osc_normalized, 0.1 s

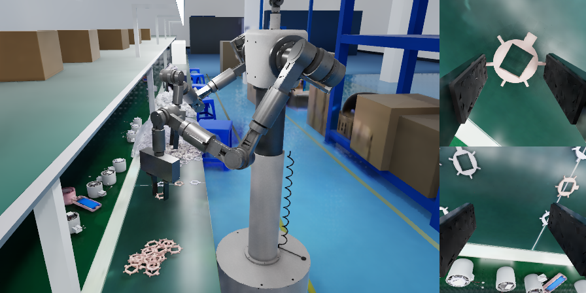R 444 -79 144, 14 11 -98, -16 98 9, 63. L 526 225 51, 3 -9 -100, -68 73 -9, 49. Base. Camera 542 1381 663, -20 -92 -34, -98 21 0

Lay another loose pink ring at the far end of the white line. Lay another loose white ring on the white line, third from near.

[0.000, 0.000, 0.000, 0.000, 0.000, 0.000, -0.33, 0.045, -0.128, 0.049, 0.001, -0.015, -0.011, 0.04, 0.000, 0.000, -0.004]
